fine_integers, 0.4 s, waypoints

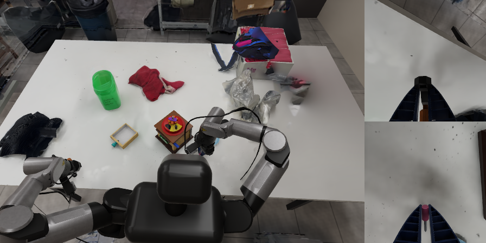R 338 -107 40, -8 13 -99, 81 59 0, 10. L 201 538 51, 25 14 -96, -53 85 -1, 12. Camera -130 -32 1051, 55 3 -83, 5 -100 0
33818,-10705,3983,-13658,-26787,-1104,1001,20117,53830,5131,-7851,27499,983,1153

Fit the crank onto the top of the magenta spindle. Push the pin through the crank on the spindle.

34137,-10459,5366,-14074,-26444,-1437,0,21138,52059,7004,-7298,27554,807,0
